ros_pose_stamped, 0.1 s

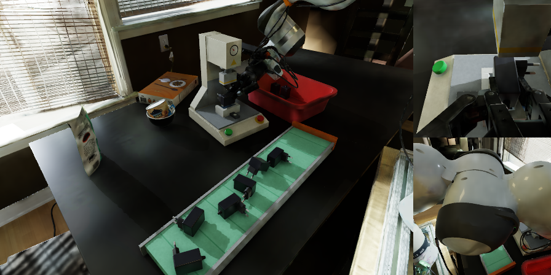R 639 -225 119, 30 80 -53, 94 -35 0, 28. Camera 191 502 535, 51 -63 -59, -80 -60 -4
pose: {position: {x: 0.6388, y: -0.2254, z: 0.1192}, orientation: {x: -0.719, y: -0.497, z: -0.399, w: 0.278}}
gripper: {position: 0.0280}

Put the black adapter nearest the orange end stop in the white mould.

pose: {position: {x: 0.6378, y: -0.2267, z: 0.1127}, orientation: {x: -0.717, y: -0.501, z: -0.396, w: 0.278}}
gripper: {position: 0.0000}
